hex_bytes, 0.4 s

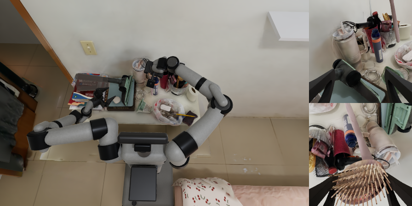R 6 839 648, -9 92 39, -96 -19 21, 62. L -262 940 566, 72 16 67, 63 24 -73, 68. Camera 1235, 1 88 47, 100 -1 0

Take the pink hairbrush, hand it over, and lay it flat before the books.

95C9D88807B1928B62C498008008008008008003C7
